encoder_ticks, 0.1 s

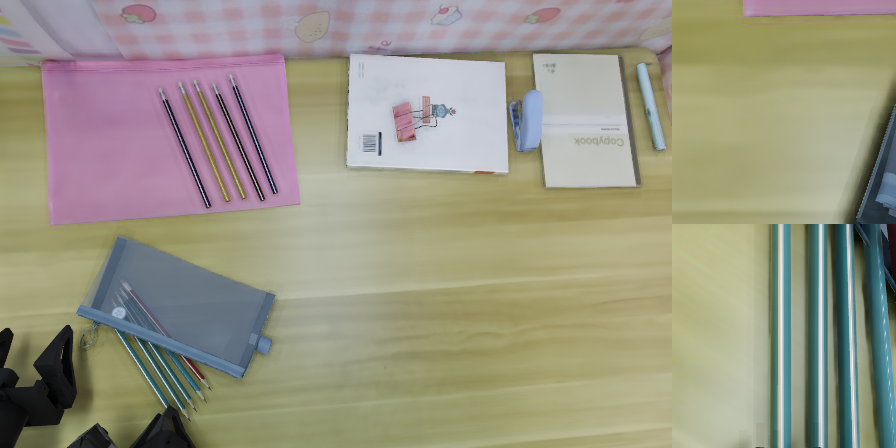R joints 2 -11 56 -95 25 -19 75, 276 133 25, 56 15 -81, 52 -83 21, 14. L joints -8 -11 5 114 12 -1 -57, 386 267 69, 76 -1 -65, -2 -100 0, 64. Camera 403 -47 624, 17 -7 -98, -6 -100 6
2067,1924,2689,965,2337,1837,2901,14,1961,1922,2107,3343,2189,2034,1397,64

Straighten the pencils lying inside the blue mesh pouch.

2058,1937,2682,887,2334,1865,2952,40,1961,1922,2107,3343,2188,2034,1398,66
